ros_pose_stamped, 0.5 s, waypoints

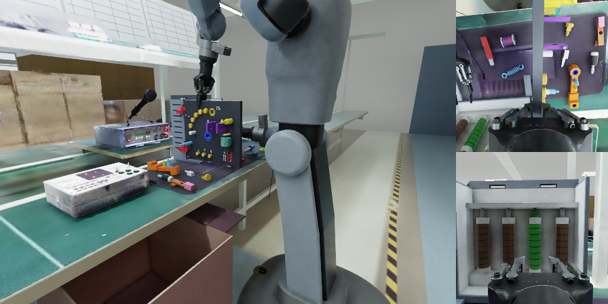R 454 -144 126, 100 9 0, 9 -100 0, 40. L 397 66 259, 26 -1 -97, 5 100 0, 14. Camera -273 801 309, 57 -79 -24, -81 -59 0
right_pose: {position: {x: 0.4544, y: -0.1445, z: 0.1260}, orientation: {x: -0.708, y: -0.031, z: -0.705, w: 0.032}}
right_gripper: {position: 0.0404}
left_pose: {position: {x: 0.3969, y: 0.0662, z: 0.2593}, orientation: {x: 0.027, y: 0.991, z: -0.003, w: 0.129}}
left_gripper: {position: 0.0140}

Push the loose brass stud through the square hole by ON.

right_pose: {position: {x: 0.4468, y: -0.1518, z: 0.1220}, orientation: {x: -0.762, y: -0.136, z: -0.633, w: -0.002}}
right_gripper: {position: 0.0408}
left_pose: {position: {x: 0.3888, y: 0.0674, z: 0.2859}, orientation: {x: 0.026, y: 0.991, z: -0.004, w: 0.130}}
left_gripper: {position: 0.0289}
